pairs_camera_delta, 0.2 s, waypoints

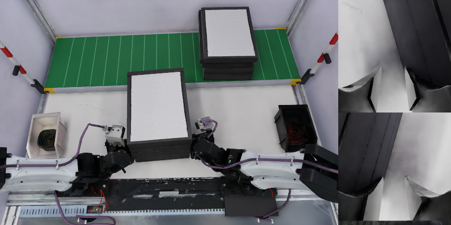R 100 123 970, -35 -39 85, 93 -23 28, 36. L -159 144 971, 28 -44 85, 96 7 -28, 37. Camera 953, -4 -46 -89

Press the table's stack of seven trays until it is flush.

R: position x=-23 y=-8 z=-19 rotation rx=+0.3 ry=-5.9 rz=+0.2 grip=+2 | L: position x=+21 y=-10 z=-19 rotation rx=+0.4 ry=+5.7 rz=-1.1 grip=+1
